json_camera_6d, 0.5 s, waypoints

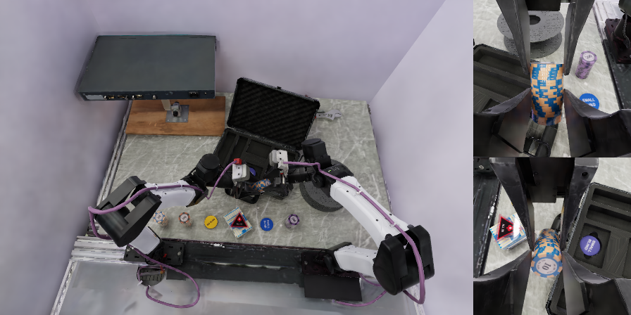R 97 83 834, -92 16 36, 3 -88 47, 39. L 69 98 862, 99 10 13, -3 88 -47, 41. Camera 956, 2 -46 -89
{"right": {"position": [0.097, 0.083, 0.834], "rotation": [-0.393, -0.438, -0.809, 0.025, -0.884, 0.466], "gripper": 0.039}, "left": {"position": [0.069, 0.098, 0.862], "rotation": [0.159, -0.465, -0.871, -0.027, 0.880, -0.474], "gripper": 0.041}}

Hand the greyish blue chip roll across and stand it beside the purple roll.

{"right": {"position": [0.096, 0.082, 0.827], "rotation": [-0.370, -0.402, -0.838, -0.008, -0.900, 0.436], "gripper": 0.024}, "left": {"position": [0.046, 0.101, 0.857], "rotation": [0.160, -0.461, -0.873, -0.059, 0.878, -0.474], "gripper": 0.062}}
